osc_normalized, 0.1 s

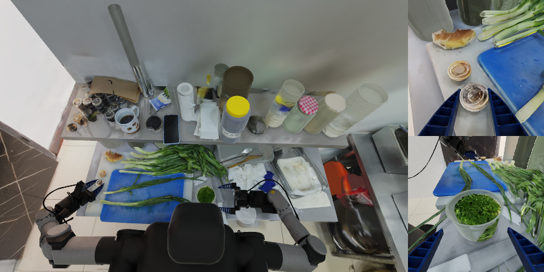R 244 -138 80, 8 95 -31, 100 -9 -1, 101. L 312 557 45, 75 -43 -50, -50 -87 0, 42. Camera 43 -39 1222, 45 0 -89, 2 -100 1

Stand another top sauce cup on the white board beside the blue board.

[0.000, 0.000, 0.000, 0.000, 0.000, 0.000, -1.00, -0.001, 0.003, 0.002, 0.001, 0.000, -0.011, -0.07]
